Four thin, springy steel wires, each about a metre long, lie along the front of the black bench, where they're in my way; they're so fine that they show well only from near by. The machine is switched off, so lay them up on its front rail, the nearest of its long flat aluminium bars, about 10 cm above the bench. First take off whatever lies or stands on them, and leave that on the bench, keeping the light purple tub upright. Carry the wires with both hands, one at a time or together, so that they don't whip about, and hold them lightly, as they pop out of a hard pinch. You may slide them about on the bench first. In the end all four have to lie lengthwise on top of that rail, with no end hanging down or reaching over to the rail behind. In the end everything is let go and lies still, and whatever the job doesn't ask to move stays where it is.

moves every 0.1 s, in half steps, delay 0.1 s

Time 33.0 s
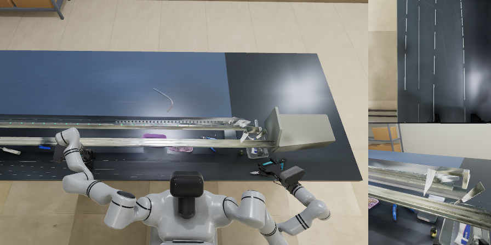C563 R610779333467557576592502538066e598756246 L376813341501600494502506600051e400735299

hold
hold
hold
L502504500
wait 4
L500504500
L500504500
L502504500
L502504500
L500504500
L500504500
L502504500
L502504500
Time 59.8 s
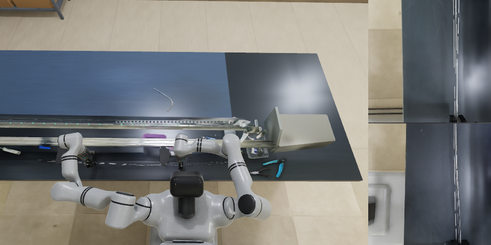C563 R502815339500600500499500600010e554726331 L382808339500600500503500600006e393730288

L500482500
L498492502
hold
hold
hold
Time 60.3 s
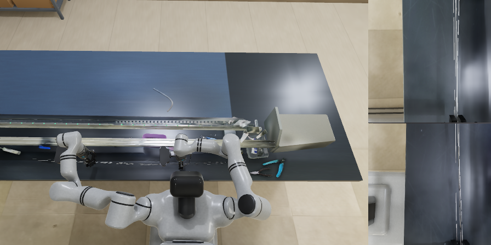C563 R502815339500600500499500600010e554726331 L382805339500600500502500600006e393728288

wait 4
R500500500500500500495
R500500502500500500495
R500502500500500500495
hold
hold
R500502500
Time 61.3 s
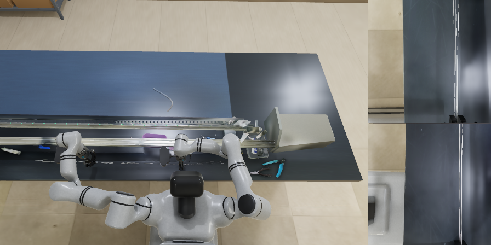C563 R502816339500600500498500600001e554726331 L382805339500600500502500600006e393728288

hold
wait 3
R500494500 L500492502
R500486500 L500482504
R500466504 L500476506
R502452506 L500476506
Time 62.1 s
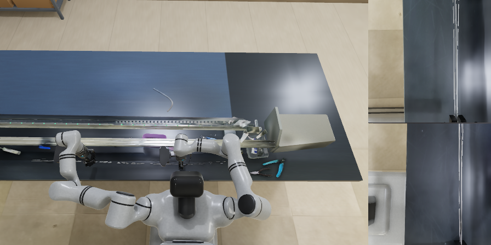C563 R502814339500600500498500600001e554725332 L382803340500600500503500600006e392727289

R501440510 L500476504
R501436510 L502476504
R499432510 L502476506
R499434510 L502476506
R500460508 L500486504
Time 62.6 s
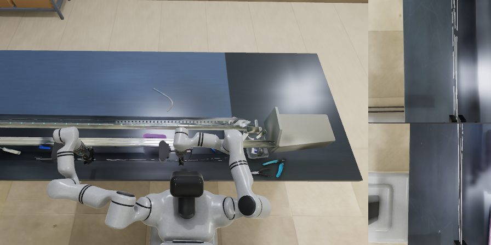C563 R502798340500600500499500600001e554718333 L382796341500600500503500600006e392724290

R500486504
hold
hold
hold
hold
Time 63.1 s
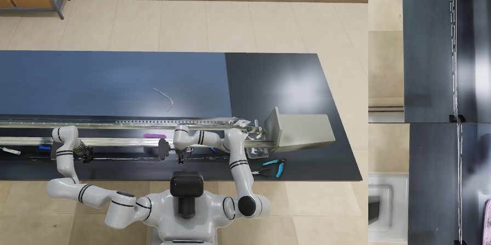C563 R502796341500600500499500600001e554715334 L382795341500600500502500600006e392723291

hold
hold
hold
hold
R500464500 L500464500502498500500
R500428502 L500428500
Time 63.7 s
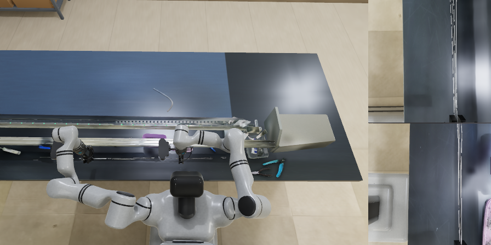C563 R502795341500600500499500600001e554714334 L382794341500600500502500600005e392722291

R500412506 L498408506504498502500
R500412504500502500500 L500408506504498500500
R501416514 L499414516506500500500
R501422524502502500500 L499418528506498500500
R502446546 L499444552
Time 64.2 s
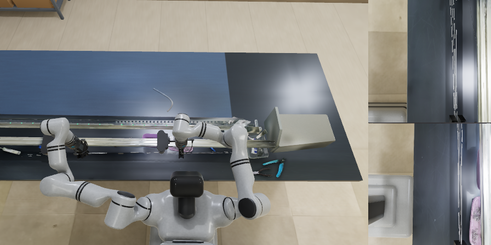C563 R502774342500600499499501600001e552703333 L382773343501600503500497600005e391711294

R501470562504502500500 L499470568506500502500e523460553
R502490572506504500500 L502488580508502502500e529470556
R500498574 L500492580506502500500
R501518552 L501512562
R500536530 L502528544
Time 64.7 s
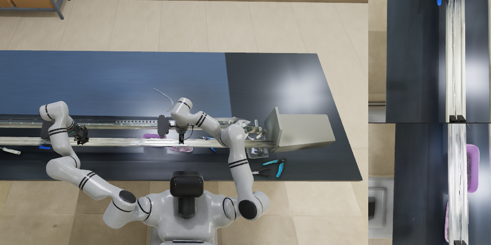C563 R502769360499600503500497600001e548698332 L382769360501600506500494600005e398704307

R501546510 L501542520
R502550502 L502546508498500502500
R500550498496500498500 L500550500
R500550500e492534500 L500550500496500500500
R500546498496500500500 L498546498
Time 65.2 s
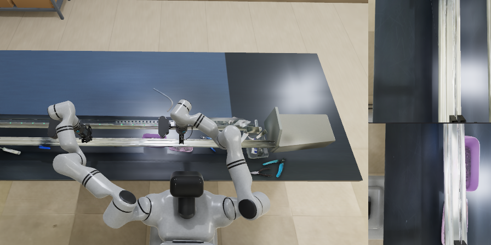C563 R503779361500600502500498600001e546703332 L382778363500600505500495600005e400708311

R500542498 L500542500
R500532500 L498532500
R498524498 L498524498
R498520498 L498518498
R500520498 L500520498
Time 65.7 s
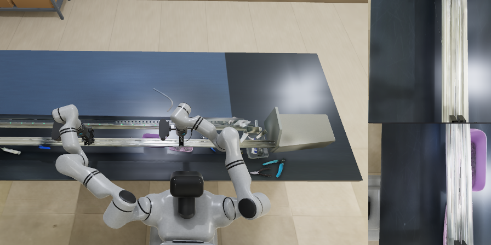C563 R503786361500600500500500600001e546708332 L382786363500600504500496600005e401712311

R500512500 L500514500
R500506500 L498506500
hold
hold
hold
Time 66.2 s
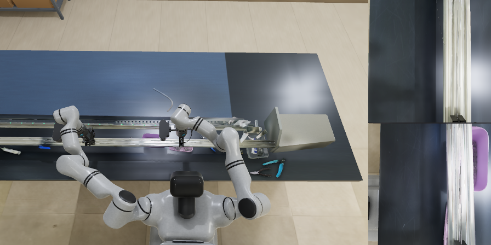C563 R503788361500600500500500600001e546709332 L382788363501600504500496600004e401713310

hold
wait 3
R500502498
R500502498500504500500
R500500498500504500510
R500500500500500500510
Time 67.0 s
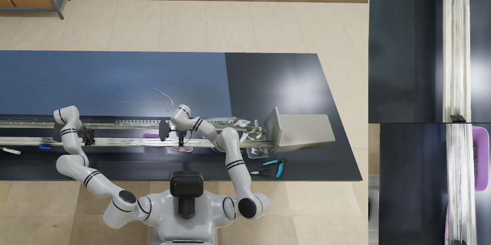C563 R502789361500600500501500600001e546709332 L382788363500600504500496600004e401713311

R500500500500500500508
hold
hold
hold
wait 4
L500498500498500500514
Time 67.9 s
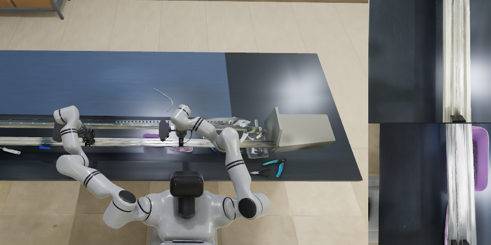C563 R502789361500600500501500600009e546709332 L382788363500600504500496600004e401713311

L500494500498500500507
L504494502
L502496498
R500482500 L500482498
R500466500 L500466498
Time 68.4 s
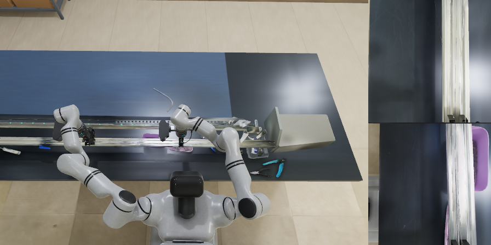C563 R503788360500600500501500600009e547708332 L382787363500600503500497600011e400712310

R500446496504500500500 L499448490504500500500
R501438488508500500500 L499438482508500500500
R500420470518500501500 L494426460512498501500
R502404456526500499500 L493414448518498499500
R503438472518496499500 L488446459510498501500
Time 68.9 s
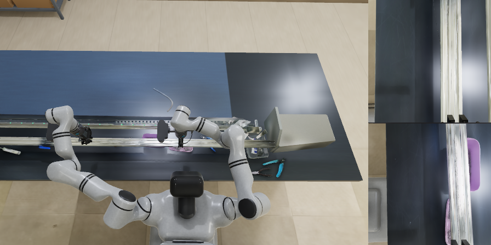C563 R502773355500600508503492600010e550703333 L384772359501599512501488599011e396708303

R502478498508496500500 L487486477
R504498504 L498500496
R502498504
R500498504
hold
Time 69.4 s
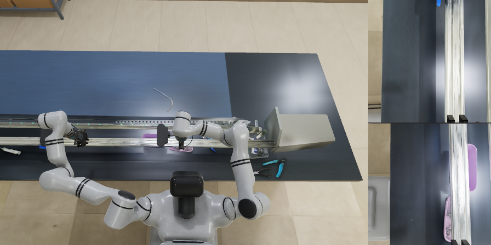C563 R503768353500599514501486599010e552699333 L382768356500599514500486599011e392707296

hold
hold
hold
hold
hold
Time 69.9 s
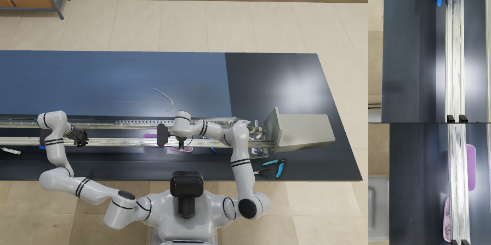C563 R502768353500599514501486599010e552699333 L382768355500599514500486599011e392706296

hold
hold
hold
hold
hold
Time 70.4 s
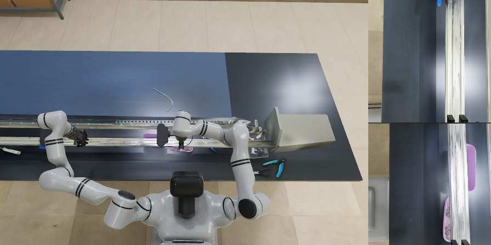C563 R502768353500599514501486599010e552699333 L382768355500599514500486599011e392706296

hold
hold
hold
hold
hold
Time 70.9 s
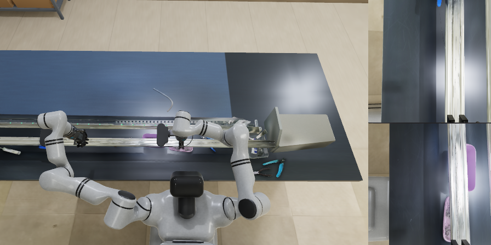C563 R502768353500599514501486599010e552699333 L382768355500599514500486599011e392706296

done
